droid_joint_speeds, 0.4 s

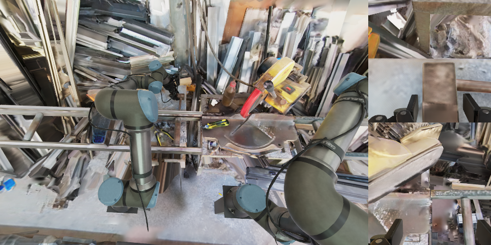R joints -130 -84 -92 -74 107 -37, 376 -690 419, 47 0 -88, 0 -100 0, 88. L joints -90 -129 -87 -54 67 86, 684 62 28, 0 -42 -91, -100 -5 3, 57. Camera -101 -21 1034, 49 2 -87, 4 -100 0

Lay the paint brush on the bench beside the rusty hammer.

[0.00, 0.00, 0.00, 0.00, 0.00, 0.00, 0.00, 0.05, 0.13, -0.01, -0.15, 0.02, 0.01, 0.34]
